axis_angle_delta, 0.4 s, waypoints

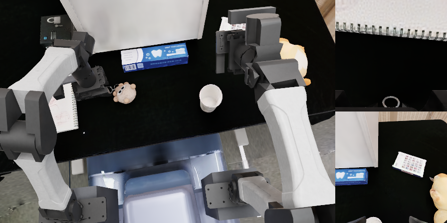R 333 -253 216, 73 -2 -69, -2 -100 1, 74. L 385 129 17, -3 1 -100, 98 17 -3, 42. Camera 3 -48 830, 32 -2 -95, -11 -99 -2

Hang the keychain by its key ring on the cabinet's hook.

right position: 0.0 0.0 0.0
left position: 0.1 0.0 -1.2; rotation: -0.56 0.76 -0.34 0.1; gripper: 3.6
